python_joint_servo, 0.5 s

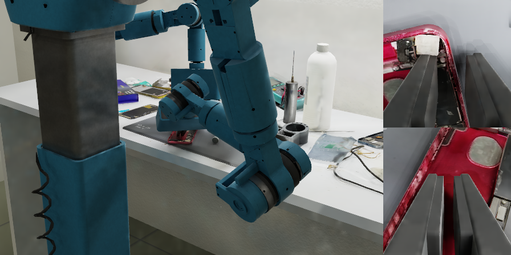R joints 110 -85 12 102 -8 -59 -142, 348 13 17, 51 58 -63, 75 -66 0, 5. L joints -124 -108 151 -72 -33 99 -84, 421 12 19, -14 -13 -98, 28 -96 8, 14. Camera -682 -830 512, 74 58 -34, 62 -79 0
right.servo_j([1.914, -1.485, 0.215, 1.784, -0.144, -1.023, -2.479])
right.gripper.move(0.005)
left.servo_j([-2.166, -1.892, 2.640, -1.248, -0.569, 1.732, -1.464])
left.gripper.move(0.014)

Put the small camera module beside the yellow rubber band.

right.gripper.move(0.004)
left.servo_j([-2.172, -1.891, 2.635, -1.259, -0.571, 1.739, -1.473])
